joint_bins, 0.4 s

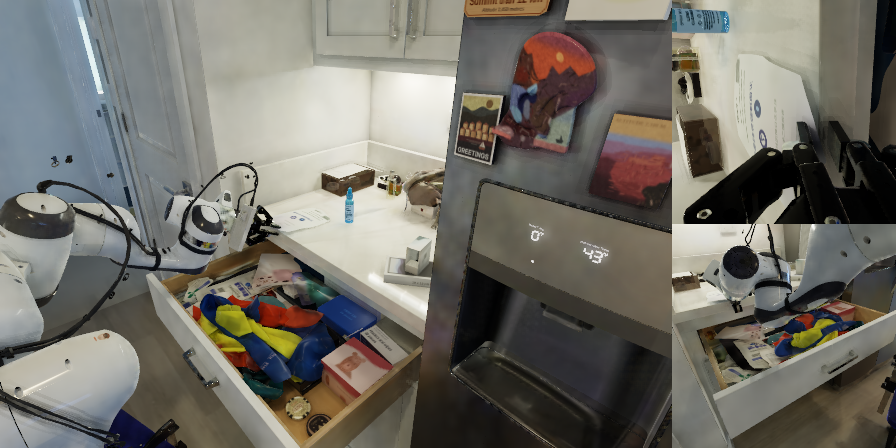R joints 74 76 -67 -92 6 167 -17, 794 245 9, 80 -39 -45, -42 18 -89, 19. Camera -82 -460 581, 79 43 -45, 48 -88 0

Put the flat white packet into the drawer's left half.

132 120 127 123 124 126 126 0
